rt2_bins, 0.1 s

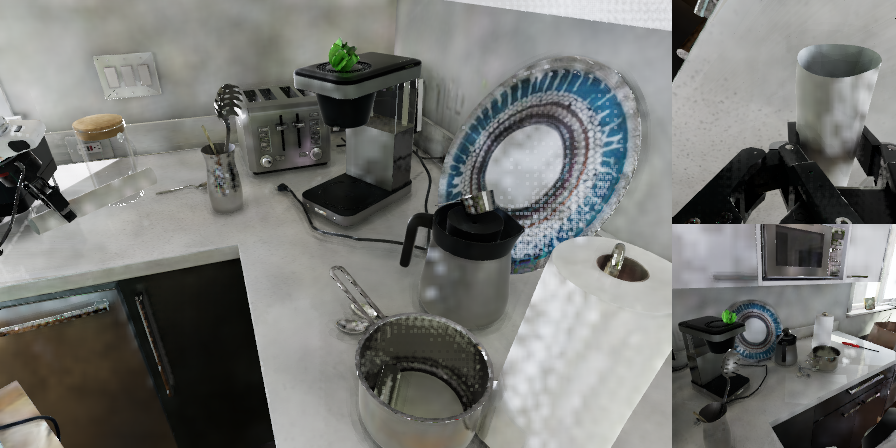R 351 404 87, 34 2 -94, -8 100 -1, 43. Camera 135 -562 539, 64 56 -53, 65 -76 -2

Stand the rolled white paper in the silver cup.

0 125 124 133 129 131 125 132
